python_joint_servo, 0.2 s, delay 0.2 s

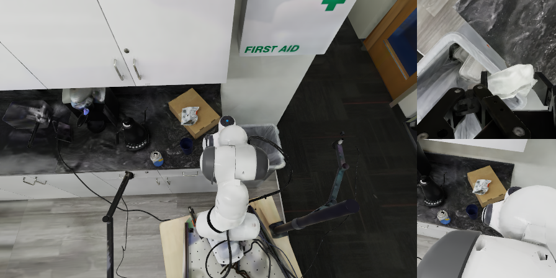R joints -17 15 0 -142 -5 163 44, 478 -151 102, 9 -7 -99, 83 55 4, 57. Camera -60 96 1356, 43 -11 -90, -25 -97 0
arm.servo_j([-0.296, 0.259, -0.007, -2.482, -0.088, 2.852, 0.765])
arm.gripper.move(0.057)

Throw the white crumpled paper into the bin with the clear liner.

arm.servo_j([-0.426, 0.350, -0.007, -2.367, -0.056, 2.829, 0.575])
arm.gripper.move(0.016)
